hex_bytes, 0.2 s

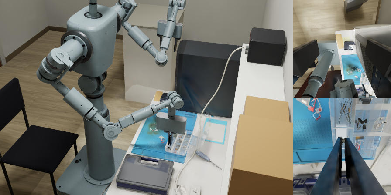R 128 1266 1419, 0 100 0, 94 0 -33, 4. L 139 1002 2033, -3 100 -1, 93 3 -37, 88. Camera 1315, 0 56 83, 100 0 0

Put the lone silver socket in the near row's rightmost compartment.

8047F581E8037F9801FA9800800800800800800011
